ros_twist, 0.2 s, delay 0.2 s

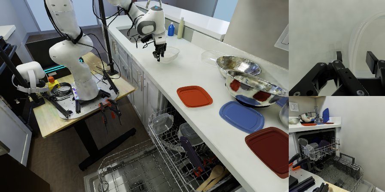R 175 535 40, -5 24 -97, -16 96 25, 46. Camera 833 -186 517, -57 49 -66, 65 76 0

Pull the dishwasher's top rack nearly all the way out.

twist: {linear: {x: 0.001, y: 0.000, z: 0.002}, angular: {x: 0.00, y: 0.00, z: 0.00}}
gripper: {position: 0.045}
